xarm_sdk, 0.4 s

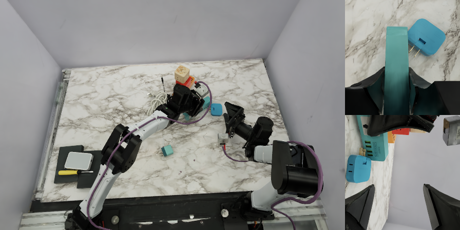R 400 -270 108, 72 67 -18, 13 12 98, 79. L 471 -170 39, 44 -77 -46, -85 -53 7, 31. Camera -3 -21 889, 45 -1 -89, -6 -100 -1
right.set_servo_cartesian([399.7, -270.0, 107.9, 100.3, 0.0, 132.7])
right.set_gripper_position(755)
left.set_servo_cartesian([470.5, -169.5, 39.3, 171.3, -62.0, -50.3])
left.set_gripper_position(294)

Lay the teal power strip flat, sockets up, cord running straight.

right.set_servo_cartesian([399.7, -270.0, 108.2, 100.3, 0.0, 132.7])
left.set_servo_cartesian([448.4, -176.1, 80.6, 163.1, -66.0, -53.7])
left.set_gripper_position(0)
